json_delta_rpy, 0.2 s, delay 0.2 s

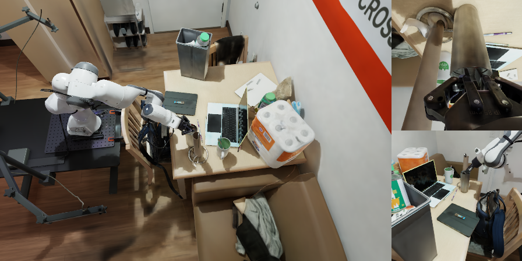R 682 -191 185, 69 -4 -73, 5 100 0, 20. Camera 608 -884 1504, 6 46 -89, 99 -13 1

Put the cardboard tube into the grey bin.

{"arm": {"position": {"x": -2.3, "y": 0.2, "z": 12.0}}}
